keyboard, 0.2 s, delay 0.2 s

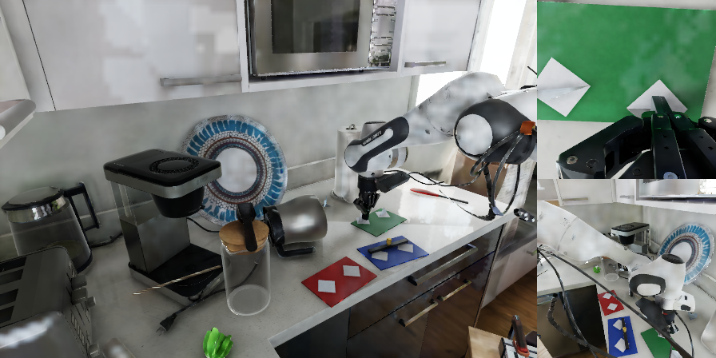R 335 549 953, 0 100 1, -79 1 -61, 0. Camera 576, -1 38 92, 100 3 0

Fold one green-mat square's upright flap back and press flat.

> r2
